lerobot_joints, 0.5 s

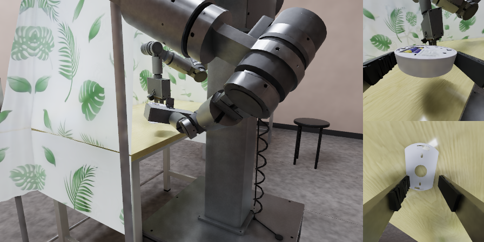R joints 145 -92 -140 -70 36 116 4, 327 -62 41, 0 -4 -100, 89 -46 2, 46. L joints -27 -104 127 -112 21 -22 40, 179 112 104, 78 -63 0, -62 -76 -22, 93. Camera -369 835 278, 52 -82 -24, -84 -54 0
{"right_j1.pos": 144.8, "right_j2.pos": -92.0, "right_j3.pos": -140.3, "right_j4.pos": -70.0, "right_j5.pos": 36.3, "right_j6.pos": 116.5, "right_j7.pos": 3.9, "right_grip.pos": 48, "left_j1.pos": -27.4, "left_j2.pos": -103.9, "left_j3.pos": 127.3, "left_j4.pos": -111.9, "left_j5.pos": 20.7, "left_j6.pos": -22.1, "left_j7.pos": 39.5, "left_grip.pos": 97}

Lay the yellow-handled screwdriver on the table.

{"right_j1.pos": 147.9, "right_j2.pos": -91.7, "right_j3.pos": -141.4, "right_j4.pos": -72.3, "right_j5.pos": 38.5, "right_j6.pos": 120.8, "right_j7.pos": -1.3, "right_grip.pos": 48, "left_j1.pos": -27.4, "left_j2.pos": -103.9, "left_j3.pos": 127.3, "left_j4.pos": -111.9, "left_j5.pos": 20.7, "left_j6.pos": -22.1, "left_j7.pos": 39.5, "left_grip.pos": 83}
